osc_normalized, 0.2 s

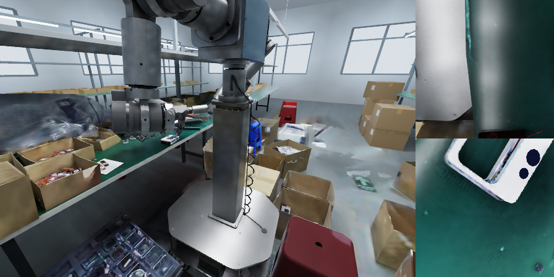R 386 -14 54, 3 3 -100, -99 12 -2, 66, tips -106 -38 151, -138 -107 151, -116 -127 152, -52 -80 41, -35 -101 42. L 394 155 112, -46 -50 -73, 63 39 -67, 74, tips -107 44 149, -136 119 147, -114 139 148, -46 83 41, -29 104 40. Camera -275 735 401, 45 -81 -37, -88 -48 0

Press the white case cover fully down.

[0.017, 0.014, -0.037, -0.044, 0.041, 0.084, 0.44, -0.007, -0.044, -0.027, 0.088, 0.085, -0.019, 0.088, 0.091, -0.018, 0.000, 0.000, 0.000, 0.000, 0.000, 0.000, 0.000, 0.000, 0.000, 0.000, 0.000, 0.000, 0.14, 0.000, 0.000, 0.000, 0.000, 0.000, 0.000, 0.000, 0.000, 0.000, 0.000, 0.000, 0.000, 0.000, 0.000, 0.000]
